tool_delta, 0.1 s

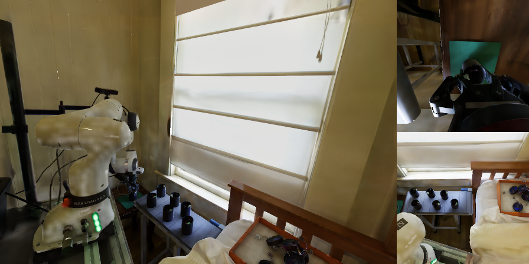R -452 771 1106, 4 100 -1, -78 4 62, 62. Camera 556, 2 22 97, 100 -7 0

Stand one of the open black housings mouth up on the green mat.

R500507503497502502460
